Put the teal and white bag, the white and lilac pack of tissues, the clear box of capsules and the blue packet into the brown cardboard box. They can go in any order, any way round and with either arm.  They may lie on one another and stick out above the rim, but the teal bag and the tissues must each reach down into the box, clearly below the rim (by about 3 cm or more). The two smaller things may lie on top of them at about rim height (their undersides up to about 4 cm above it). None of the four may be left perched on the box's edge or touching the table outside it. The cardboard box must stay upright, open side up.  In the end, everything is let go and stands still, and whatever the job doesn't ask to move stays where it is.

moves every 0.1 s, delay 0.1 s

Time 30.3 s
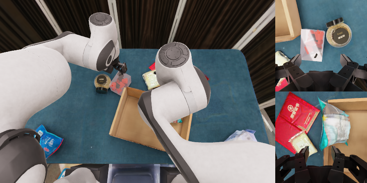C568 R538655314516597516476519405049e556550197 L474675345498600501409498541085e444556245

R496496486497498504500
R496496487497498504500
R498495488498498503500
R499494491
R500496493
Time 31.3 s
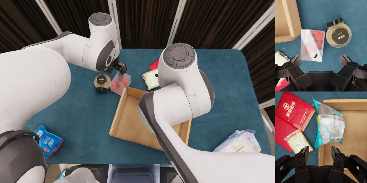C568 R537654310512598513477516404049e557551193 L474674345498600501409498541085e444556244

R500501503
R500501503
R500501503
R500501503
R500501503
R500501503
R512504500498496503536 L505509500500502500500
R525507496496492506536 L510518500500504500500
R547513490493486511534 L516532501499506499500
R564518483491481515522 L521544502499508499500
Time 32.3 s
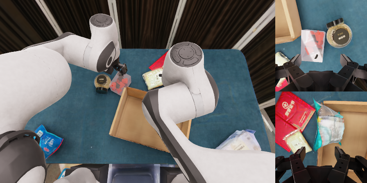C568 R542655310507599510483511402075e559551193 L475676344498600501409497542085e444557246

R575520478489478518510 L521549504498508498500
R578520473488476520500 L520550506498508498500
R577519472487475520500 L514543507498506498500
R576519474487474520500 L510534508499505499500
R577520479486474519500 L506521509499504499500
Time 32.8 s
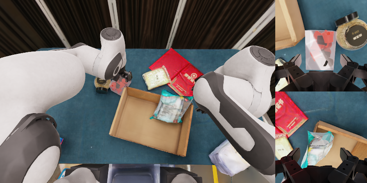C568 R572662299480598495513498401085e567551197 L480691343498600499412499548085e446560252

R580522483485474519500 L505511510500504499500
R583524486483474518500 L504505510500503499500
R586526487482473518500 L504503510500503499500
R587529488482473518500 L504504509
R587531488482472519500 L504504509
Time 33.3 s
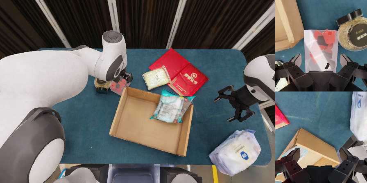C568 R602668289462588472547492412085e573553219 L481693343498600499413499549085e447562255

R587533487481472519500 L503505507
R587535486481472520500 L503505506
R584537487481474519500 L502504503
R582537487482474519500 L501502501
R571537488483476516500
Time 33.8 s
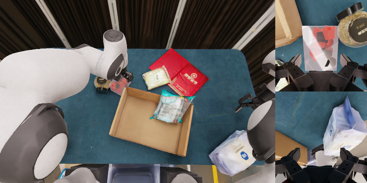C568 R632680282456571445575495434085e582569252 L482695345499600499414499551085e447563257

R561536489485479514500 L499498499
R543533494487484510500 L498497498
R529530497490488507500 L498497498
R517532499492491505500 L498498498
R510535499493492504500 L499498498
